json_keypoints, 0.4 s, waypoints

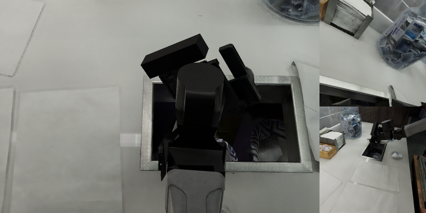R 547 -57 79, 90 -20 -38, 7 -81 58, 73. Camera 151 28 754, 45 4 -89, 8 -100 0
{"arm": {"points": [438.9, -33.4, 124.2, 544.2, -19.4, 51.4, 550.4, -95.1, 105.9]}}

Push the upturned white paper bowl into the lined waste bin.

{"arm": {"points": [390.3, -38.4, 198.0, 480.4, -10.2, 110.6, 482.4, -100.8, 133.2]}}
